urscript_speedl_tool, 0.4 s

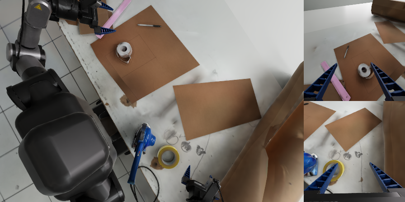R 222 739 -281, 24 83 50, 90 -1 -43, 101. L -184 710 429, 81 57 11, 14 -1 -99, 101. Camera 933, 0 100 7, 100 0 0

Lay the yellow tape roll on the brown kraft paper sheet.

speedl(in_tool([-0.081, -0.083, 0.101, 0.44, 0.15, -0.47]), a=5) # right
rq_move(0) # right
speedl(in_tool([0.000, 0.000, 0.000, 0.00, 0.00, 0.00]), a=5) # left
rq_move(0) # left
